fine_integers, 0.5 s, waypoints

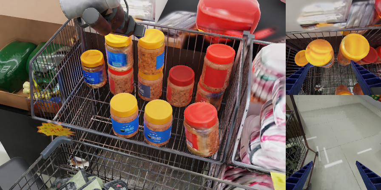R 441 -212 225, 81 14 -56, 17 -98 2, 103. L -7 578 282, -34 62 -71, 88 48 0, 99. Camera 593 70 792, -50 50 -71, 70 71 0
44053,-21158,22458,-27089,-2493,-14309,10340,-680,57787,28210,-12311,-20837,-5046,9900

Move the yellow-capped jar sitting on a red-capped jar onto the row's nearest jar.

44052,-21158,22457,-27089,-2493,-14308,10340,-6016,59961,29706,-12388,-20801,-5100,9970
